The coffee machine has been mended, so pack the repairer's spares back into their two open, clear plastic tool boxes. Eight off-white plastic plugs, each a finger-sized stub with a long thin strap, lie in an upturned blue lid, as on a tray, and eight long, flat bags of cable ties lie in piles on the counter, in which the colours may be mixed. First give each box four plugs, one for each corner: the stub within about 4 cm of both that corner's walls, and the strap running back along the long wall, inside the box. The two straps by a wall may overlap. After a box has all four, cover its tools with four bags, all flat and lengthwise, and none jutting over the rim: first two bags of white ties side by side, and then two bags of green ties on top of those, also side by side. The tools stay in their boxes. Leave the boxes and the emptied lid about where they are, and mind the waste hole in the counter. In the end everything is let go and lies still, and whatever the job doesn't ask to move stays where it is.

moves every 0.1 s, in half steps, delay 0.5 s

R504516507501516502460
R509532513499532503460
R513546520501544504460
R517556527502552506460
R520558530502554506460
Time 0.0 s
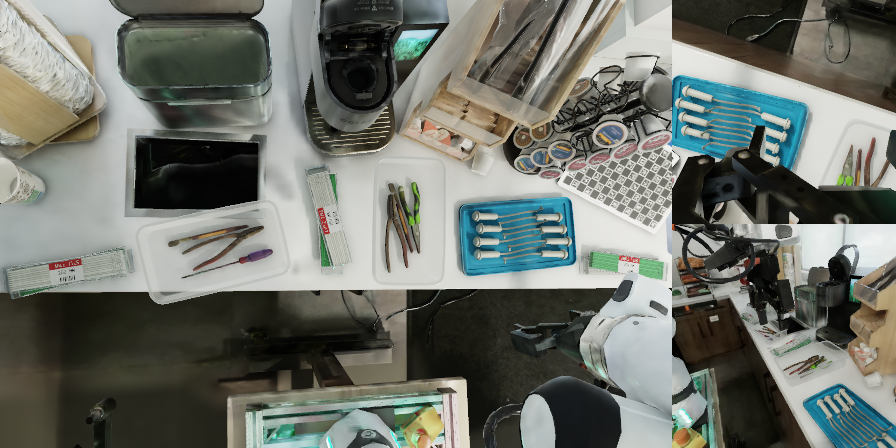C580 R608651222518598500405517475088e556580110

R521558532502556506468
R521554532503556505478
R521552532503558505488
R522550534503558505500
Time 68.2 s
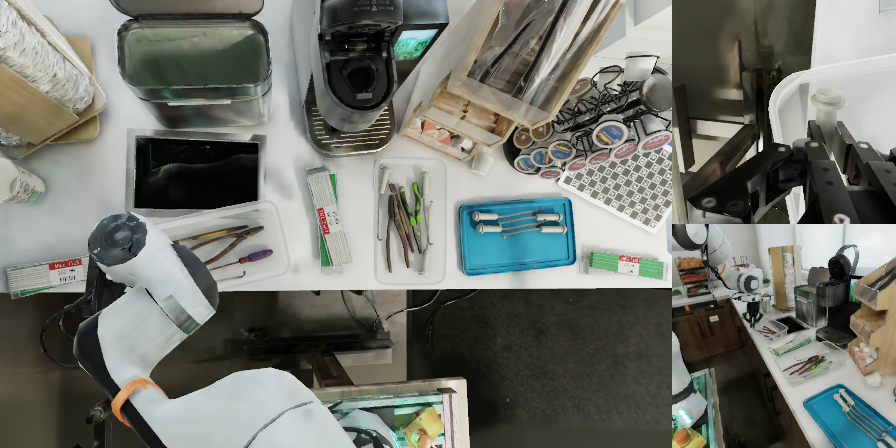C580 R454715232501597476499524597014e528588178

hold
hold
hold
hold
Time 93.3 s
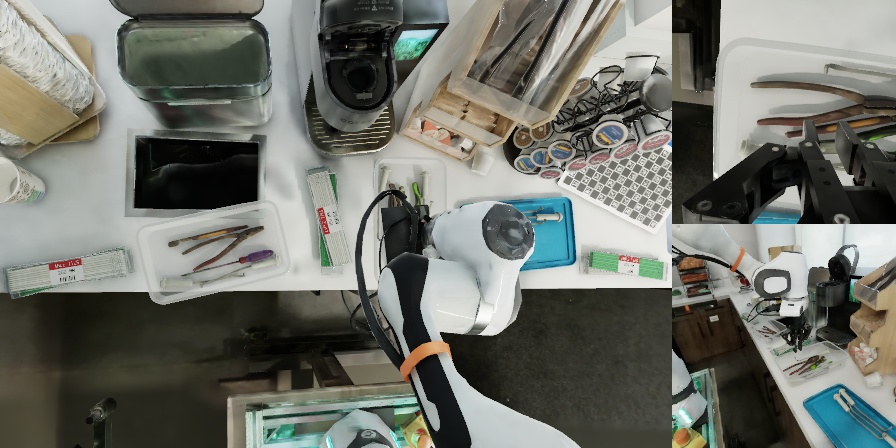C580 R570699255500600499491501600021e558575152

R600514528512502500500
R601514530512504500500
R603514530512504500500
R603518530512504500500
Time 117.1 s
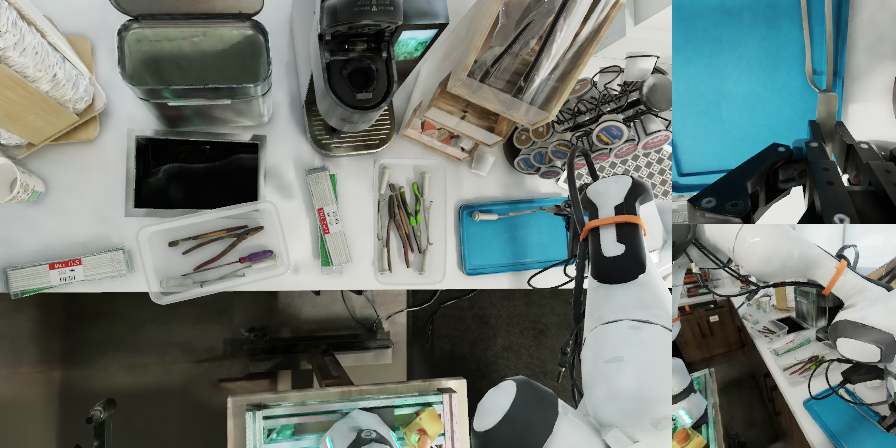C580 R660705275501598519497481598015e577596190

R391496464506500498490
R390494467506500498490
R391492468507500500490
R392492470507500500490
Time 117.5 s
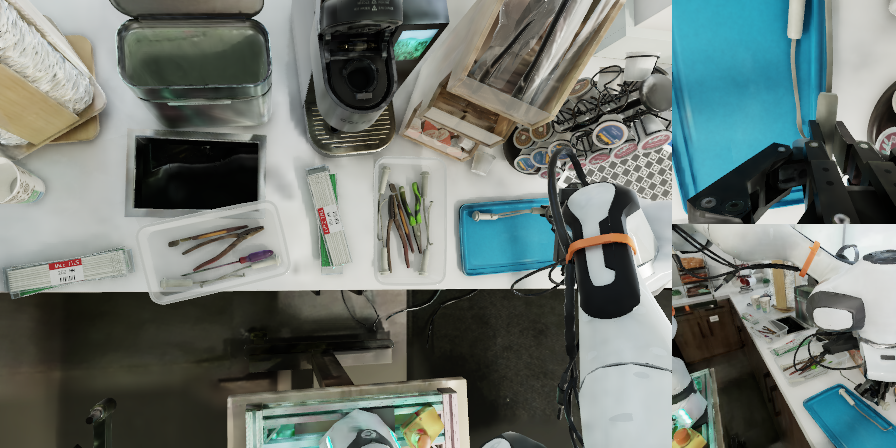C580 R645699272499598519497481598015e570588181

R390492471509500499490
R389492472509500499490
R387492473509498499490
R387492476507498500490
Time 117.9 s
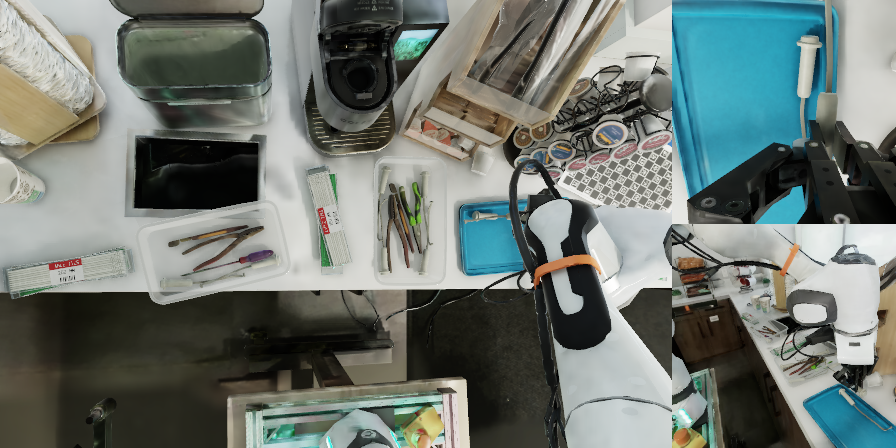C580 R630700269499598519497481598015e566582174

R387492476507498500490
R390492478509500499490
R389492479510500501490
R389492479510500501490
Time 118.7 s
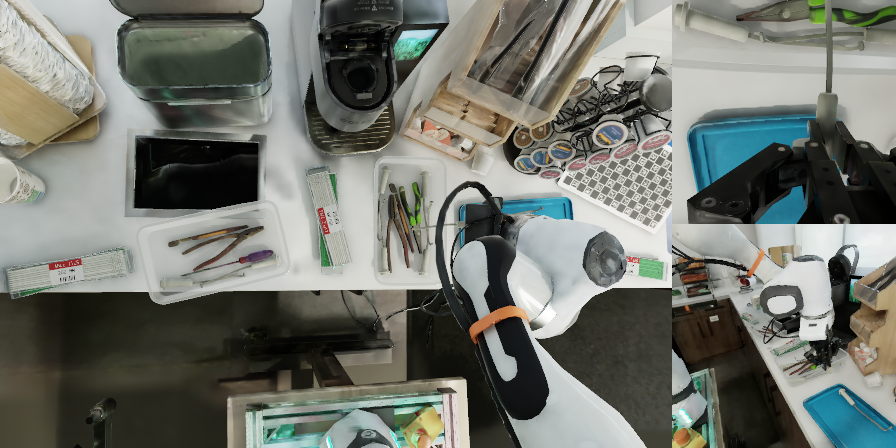C580 R602700264500598519498481598015e562577159

R392494484509498499490
R392494484508498502490
R396492487508500502490
R396492487508500502490
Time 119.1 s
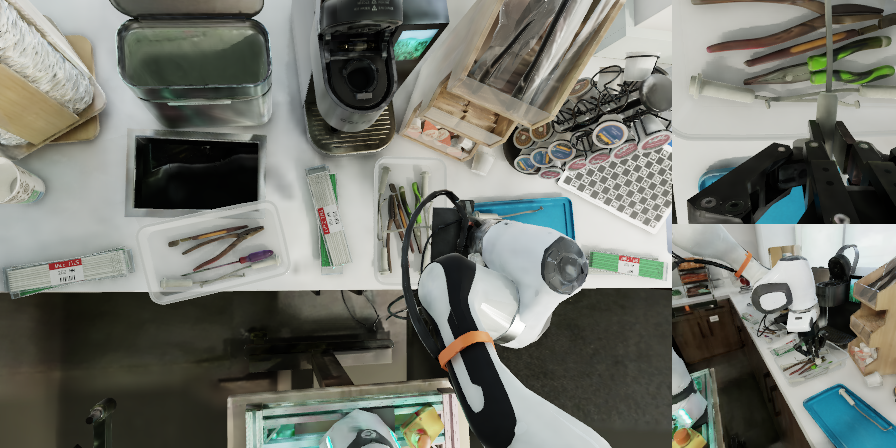C580 R587699262500598519498481598015e561575153

R397492488507498500490
R397494488507498500490
R395494489507498500490
R396494491507498500490
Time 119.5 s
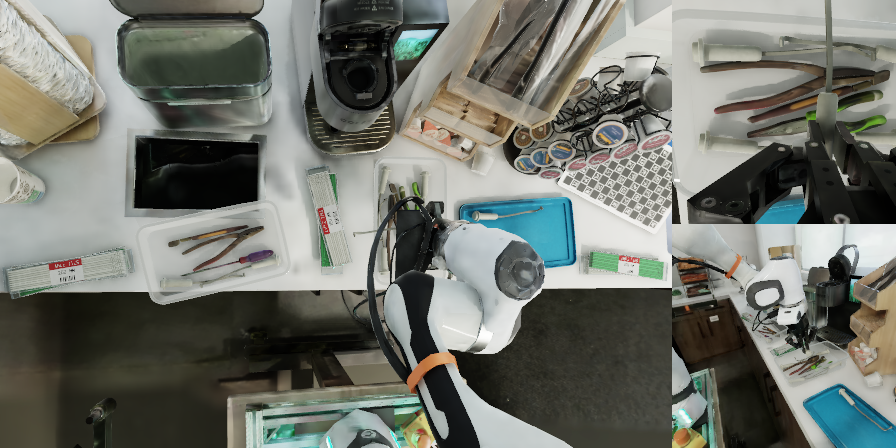C580 R572699261500598520498480598015e559575150

R399494492507498500490
R399496492507498500490
R397496493508498502490
R399496494508498502490
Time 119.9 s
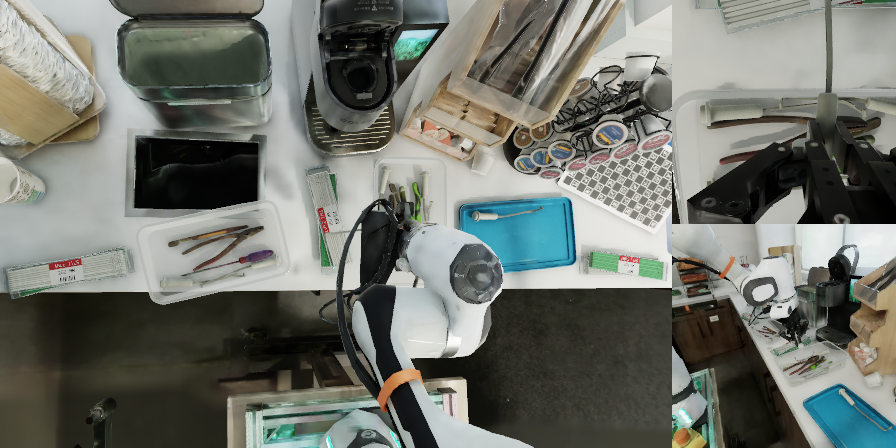C580 R557699261500598520499480598015e557574148

R398498497507498500490
R399500499506498501490
R400500503
R397502507
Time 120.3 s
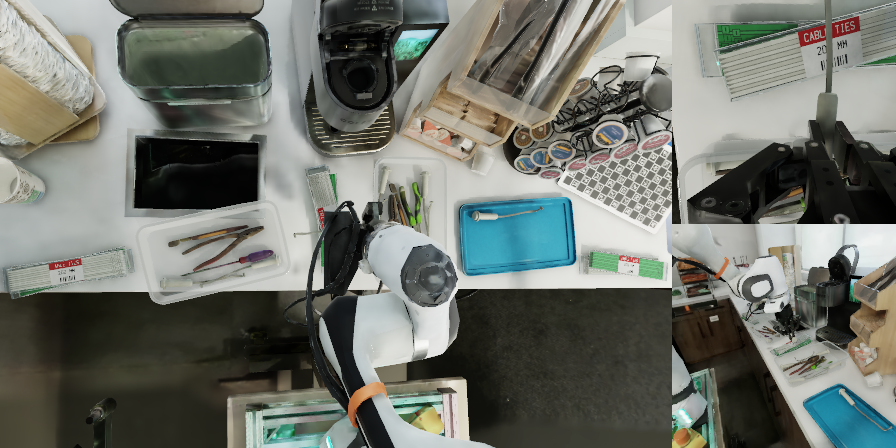C580 R543699260501598521499479598015e555574148

R395504511
R395504511
R393506512
R392506511
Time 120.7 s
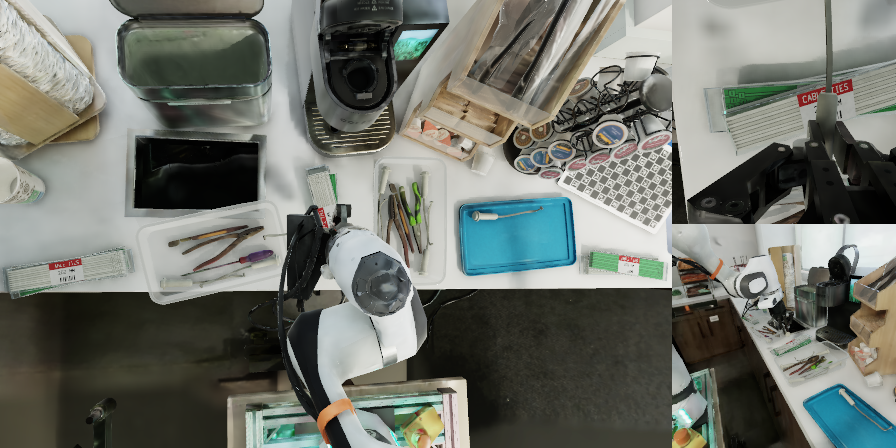C580 R529698259501598522499478598015e553574148

R396506508503500501490
R397514510
R397524510
R405528512
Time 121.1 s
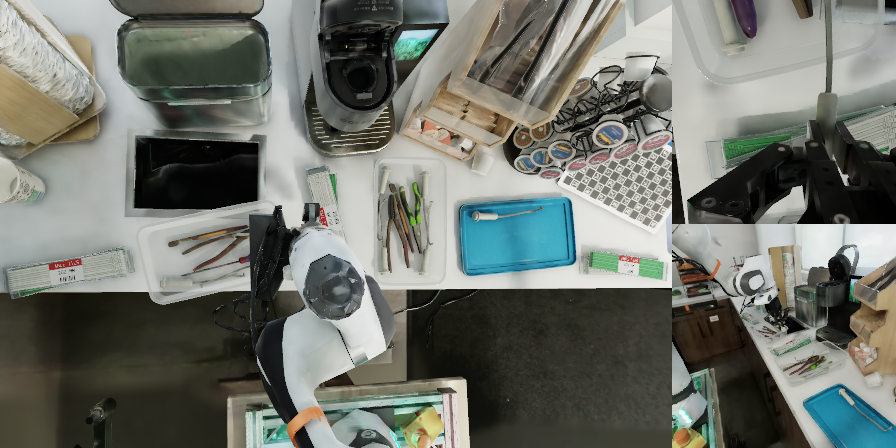C580 R514698260500597524499476597015e550575150

R433544515
R460552519
R479556519
R482542516
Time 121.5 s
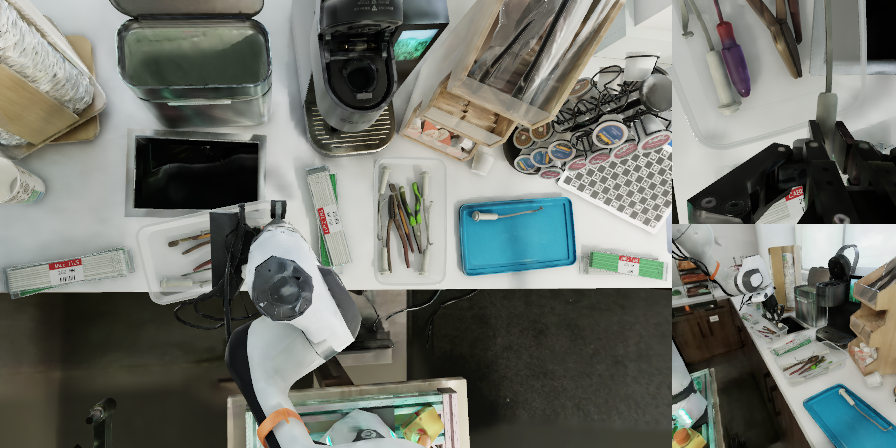C580 R500698261500597525500475597015e547576155

R488534518
R489528517
R491524515503496505490
R491522515503496505490
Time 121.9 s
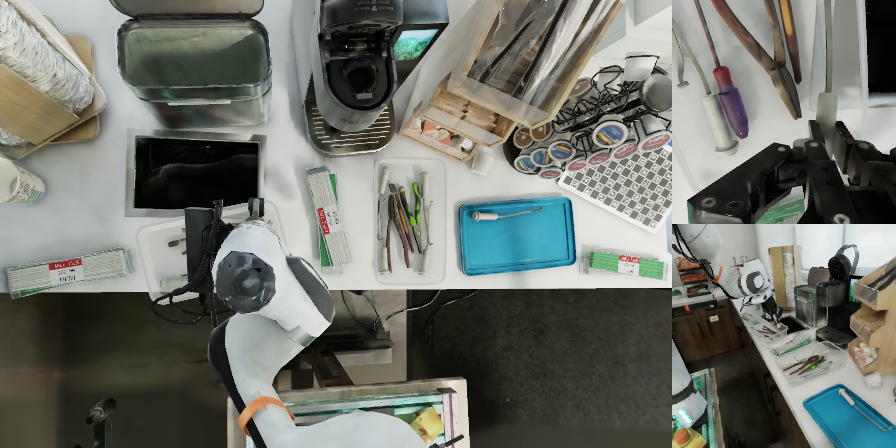C580 R493704262502597524500476597015e544578162

R489518512503496505490
R488516510503496505490
R487518509503496505490
R487520509503498505490
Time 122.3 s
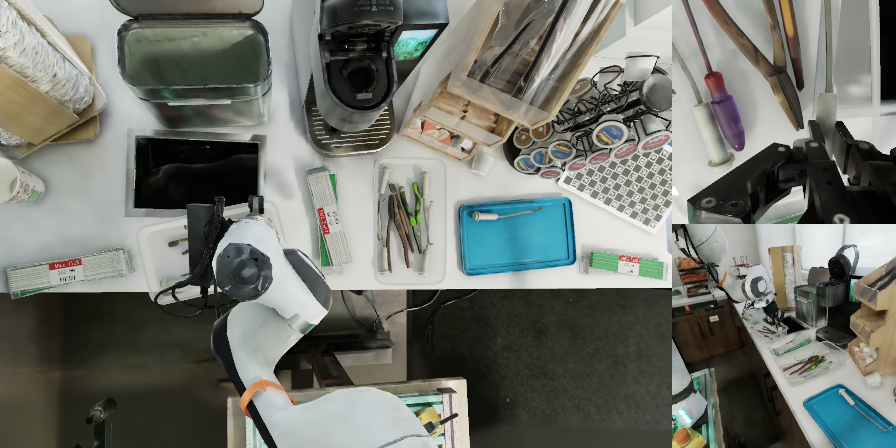C580 R493709263502597523500477597015e542580167

R488518508503498505490
R487512506503498505490
R486506507503496505490
R484502505503496505490
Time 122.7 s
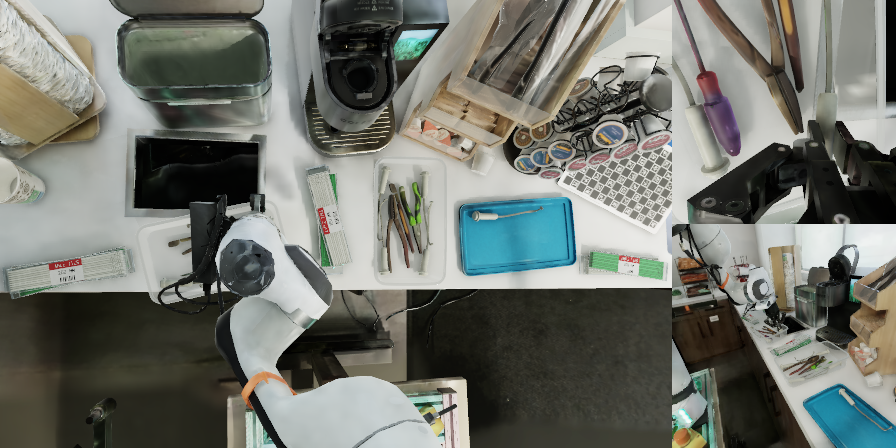C580 R493712264502597523500477597015e542581170

R484502505503496505490
R486502504503496505490
R487502502
R491502501
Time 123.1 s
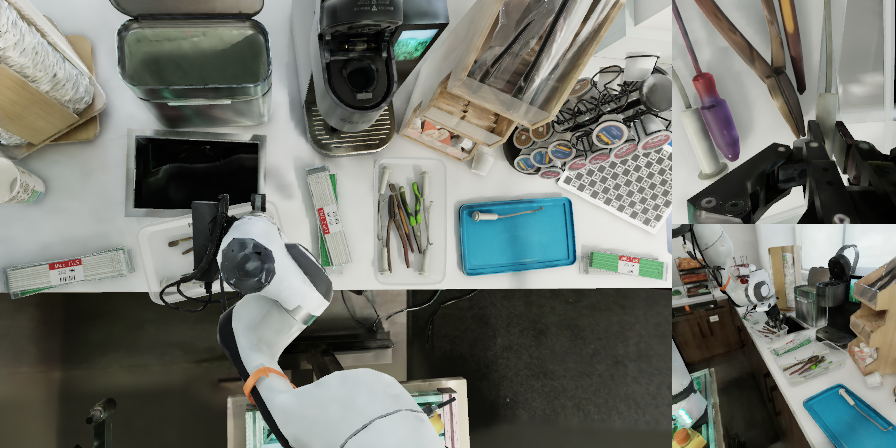C580 R493714265502597523500477597015e541581171

R494500499
R496500498
hold
hold
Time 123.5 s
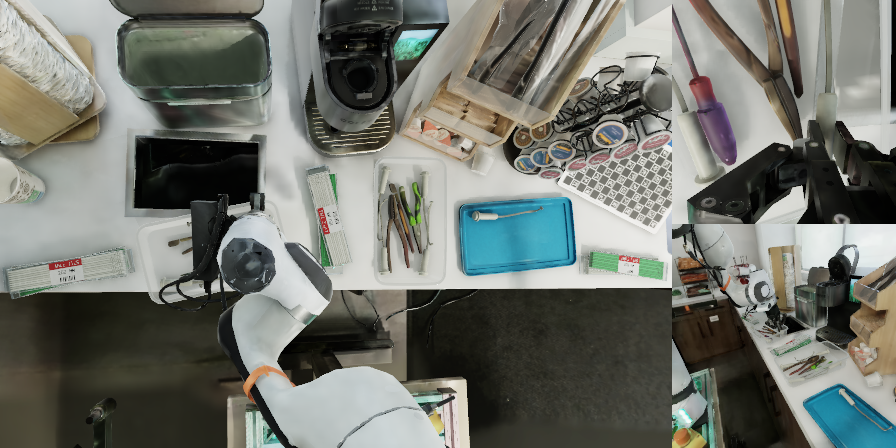C580 R492714265501597524500476597015e541581172

R502500496
R505500497
R505500497
R502500496
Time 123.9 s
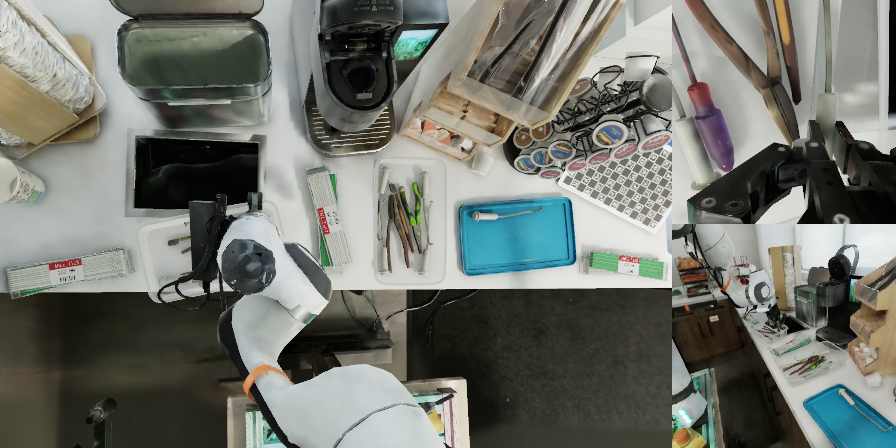C580 R491714266500597525499475597015e541582172

R502500496
hold
hold
hold
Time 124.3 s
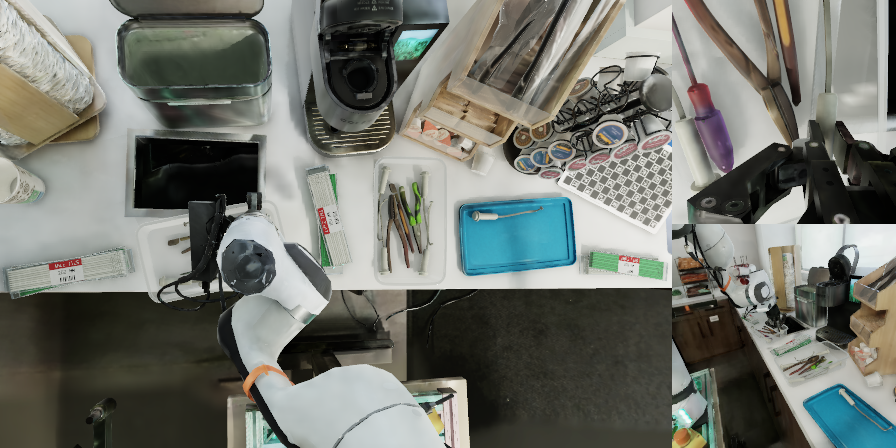C580 R491714266500597525499475597015e541582172

hold
R502498499500500500514
R502498499500500500507
R502498499500500500507
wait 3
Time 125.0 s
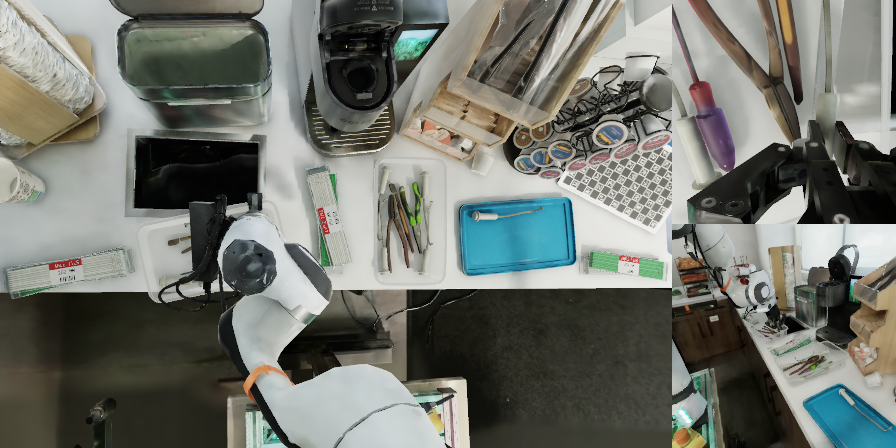C580 R491715266500597524499476597015e541582172

hold
hold
hold
R504454499
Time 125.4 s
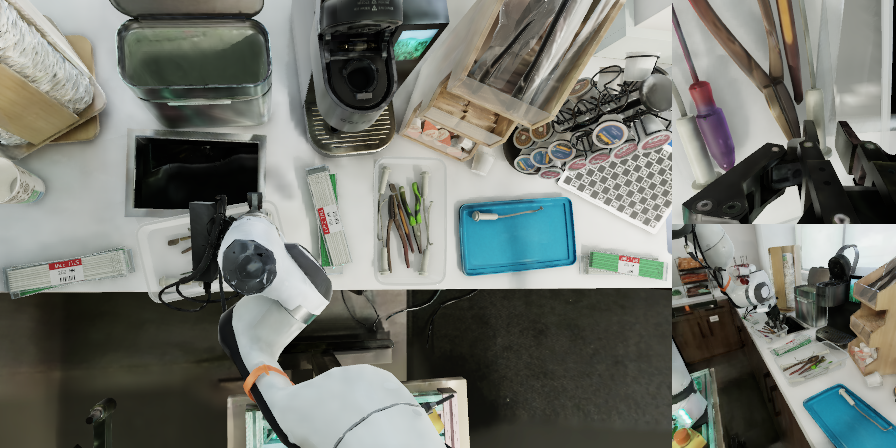C580 R491715266500597524499476597021e541582172

R509412499
R538404499
R563410497
R558442493
R568472491
R574490492
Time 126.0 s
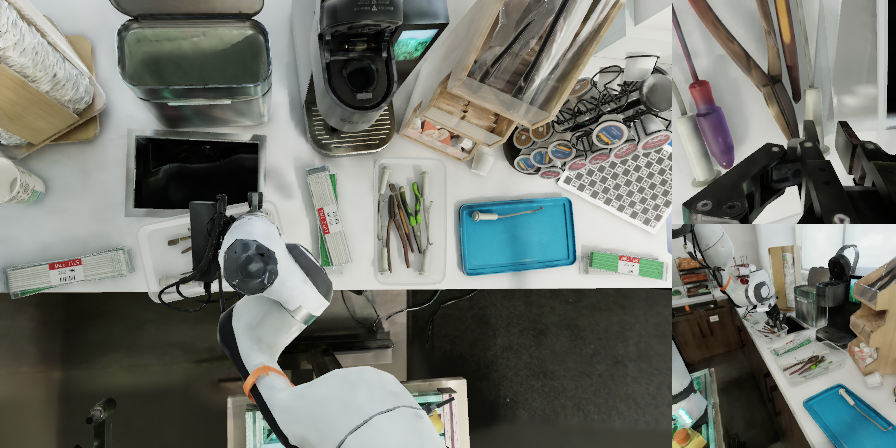C580 R491712266499597525499475597021e542581171

R586500496495500496500
R595502500
R595500500
R594500501
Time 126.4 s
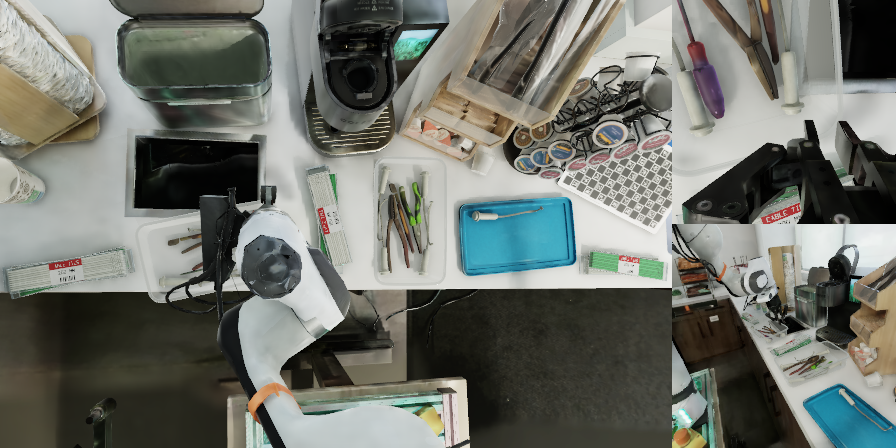C580 R498700267499597526499474597021e545577161

R591498500
R589498501
R589498501498500501500
R589500504
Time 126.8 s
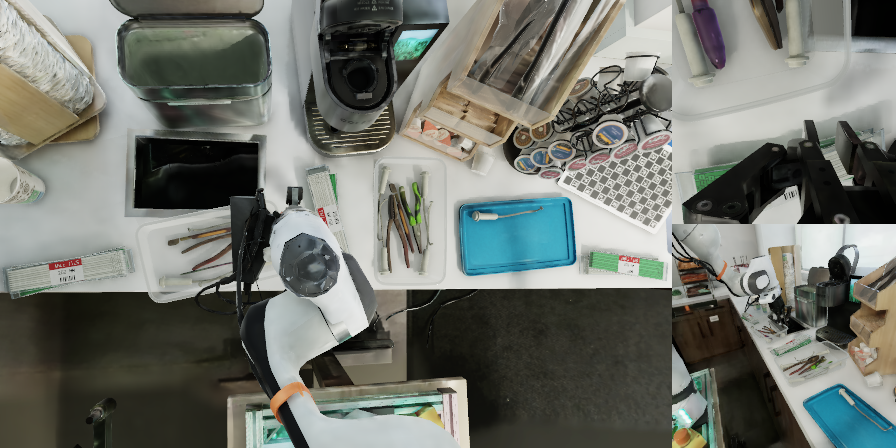C580 R511699267500597524499476597021e548576158

R590500506
R590500506
R590500506
R588500507
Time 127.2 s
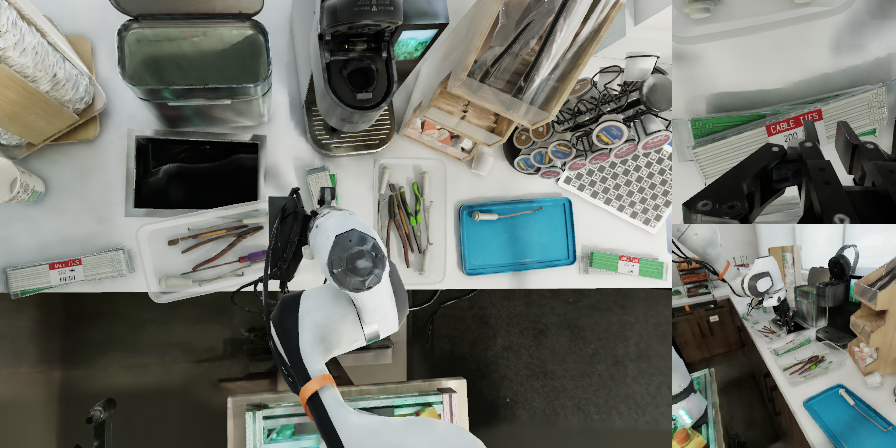C580 R525700267501597523499477597021e550576155

R588500507
R589500509
R589500509
R591500508500500500500
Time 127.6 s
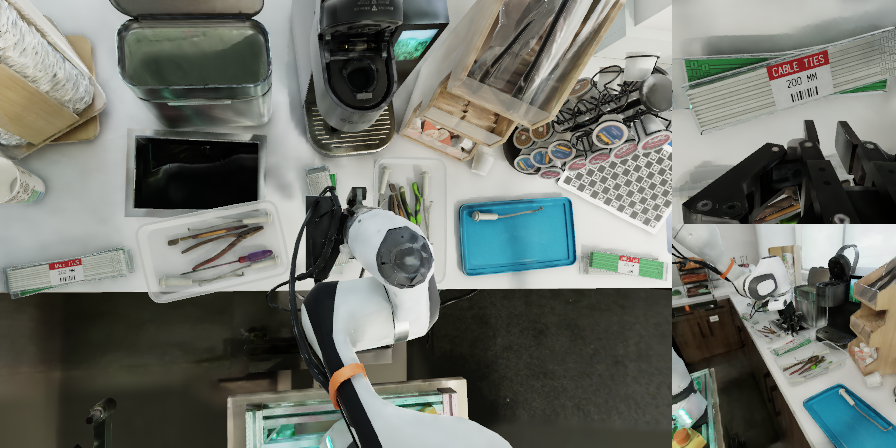C580 R539700267500598522499478598021e552575154

R590500510
R591500512
R591500515
R592500516
